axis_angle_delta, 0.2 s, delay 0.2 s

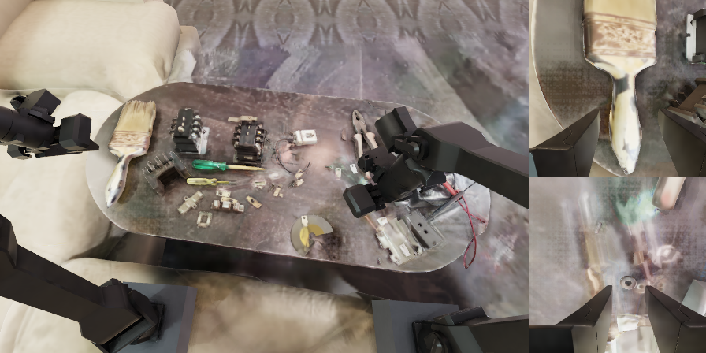R 274 -200 27, 0 -1 -100, 41 -91 0, 25. L 326 455 111, 27 -29 -92, 2 -95 31, 45. Camera 51 45 590, 43 3 -90, 6 -100 0

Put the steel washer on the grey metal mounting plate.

right position: 0.0 0.0 -0.7; rotation: -0.04 0.10 0.99 0.1; gripper: 2.4
left position: 0.0 0.0 0.0; rotation: -0.29 0.86 0.43 0.1; gripper: 4.4
